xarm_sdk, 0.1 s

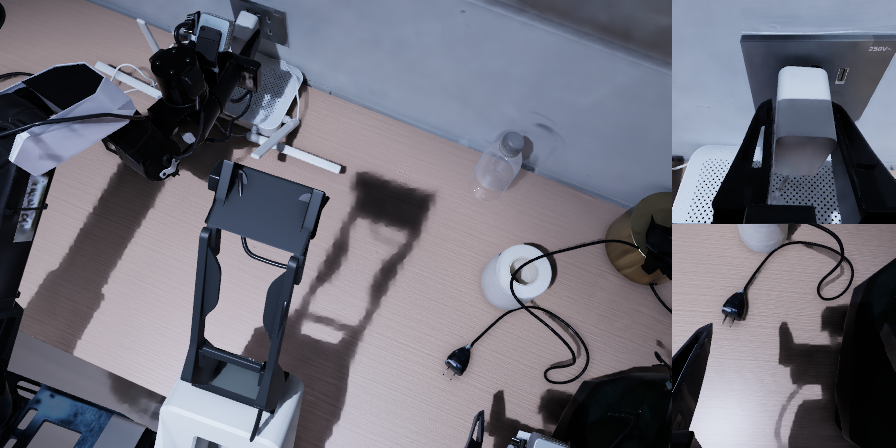R 131 -335 184, 80 -2 -60, -1 -100 3, 101. L 554 186 158, 97 -3 -23, -3 -100 -2, 29. Camera 72 -117 1007, 28 9 -96, 32 -95 0
right.set_servo_cartesian([130.5, -335.0, 184.4, 177.4, -53.2, 1.5])
right.set_gripper_position(850)
left.set_servo_cartesian([554.1, 186.2, 158.4, -174.0, -76.5, -7.8])
left.set_gripper_position(246)

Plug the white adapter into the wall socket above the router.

left.set_servo_cartesian([558.2, 185.4, 157.4, -175.1, -76.4, -6.8])
left.set_gripper_position(102)
